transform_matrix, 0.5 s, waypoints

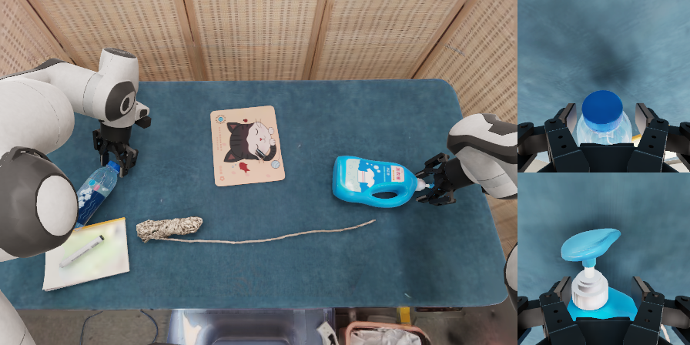R 553 -443 38, -2 35 -94, -100 3 3, 60. L 539 424 42, -52 25 -82, -44 -90 1, 59. Camera 206 -7 868, 39 2 -92, 8 -100 1
right matrix: -0.043 -0.999 -0.018 0.553 -0.935 0.034 0.353 -0.443 -0.352 0.032 -0.936 0.038; gripper: 0.060
left matrix: 0.733 -0.441 -0.518 0.539 -0.366 -0.897 0.247 0.424 -0.574 0.008 -0.819 0.042; gripper: 0.059

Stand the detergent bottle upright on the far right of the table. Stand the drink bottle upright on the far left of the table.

right matrix: -0.033 -0.999 0.006 0.563 -0.924 0.033 0.381 -0.442 -0.381 0.007 -0.924 0.033
left matrix: 0.733 -0.430 -0.527 0.541 -0.350 -0.903 0.251 0.427 -0.584 0.000 -0.812 0.039
